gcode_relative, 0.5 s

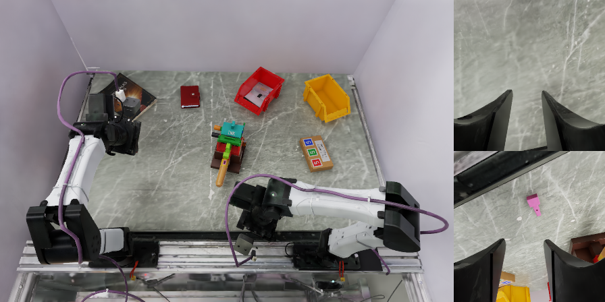R 112 -97 84, 7 9 -99, 39 91 11, 49. L 297 302 151, 55 -15 -82, -25 -97 1, 37. Camera -200 28 953, 52 -3 -85, 0 -100 3

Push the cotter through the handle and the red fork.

T1 G91 G1 X-8.3 Y12.4 Z-17.9 A-3.5 B0.1 C9.1 S48.9
T2 G91 G1 X0.8 Y-1.3 Z0.3 A-0.3 B-0.2 C-0.3 S38.3
